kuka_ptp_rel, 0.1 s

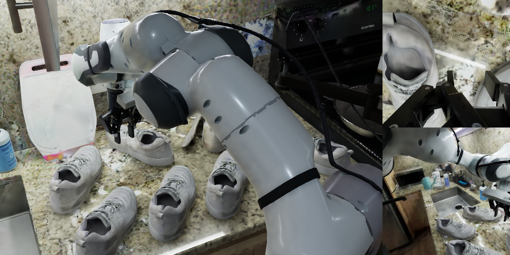R joints -2 54 -24 -70 25 116 -23, 705 -214 115, -5 8 -100, 11 99 7, 45. Camera -130 476 883, 53 -63 -57, -77 -64 0

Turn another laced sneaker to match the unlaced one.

PTP_REL {A1 -0.61, A2 -0.25, A3 0.12, A4 -0.54, A5 -0.23, A6 0.60, A7 -2.33}
GRIP(45.4)
